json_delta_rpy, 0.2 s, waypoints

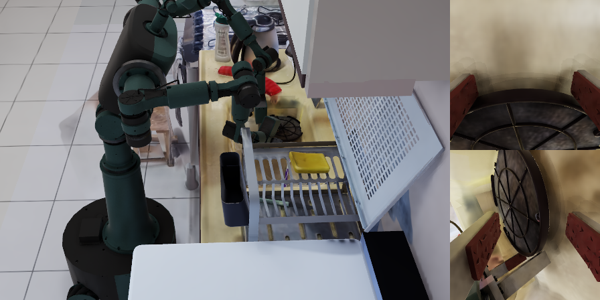R 646 -50 -44, 41 72 -56, -42 -40 -82, 45. L 606 55 -71, 5 0 -100, 0 100 0, 65. Base. Head 20 49. Camera 371 -1679 1270, 4 76 -64, 100 -6 0

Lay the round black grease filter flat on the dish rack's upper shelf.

{"right": {"position": {"x": -0.1, "y": 0.3, "z": -0.2}, "rotation": {"roll": -0.1, "pitch": 0.1, "yaw": 0.0}}, "left": {"position": {"x": 1.2, "y": -0.2, "z": 12.3}, "rotation": {"roll": 0.2, "pitch": -1.5, "yaw": 0.0}}, "head": {"pan": -0.1, "tilt": 0.1}}
